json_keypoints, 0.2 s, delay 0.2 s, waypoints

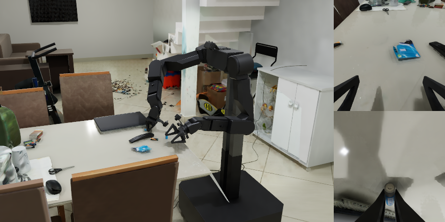R 465 -90 13, 28 -21 -94, 60 80 0, 13. L 435 216 82, 92 -4 -40, -4 -100 0, 99. Camera 994 1682 813, -33 -88 -34, -94 35 0
{"right": {"points": [432.2, -64.7, 125.9, 455.6, -102.6, 13.3, 475.3, -76.5, 13.3]}, "left": {"points": [324.8, 220.5, 130.2, 432.4, 156.7, 82.3, 436.8, 276.0, 81.9]}}

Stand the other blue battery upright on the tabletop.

{"right": {"points": [429.3, -65.5, 140.7, 455.6, -98.3, 27.8, 468.0, -81.6, 27.7]}}
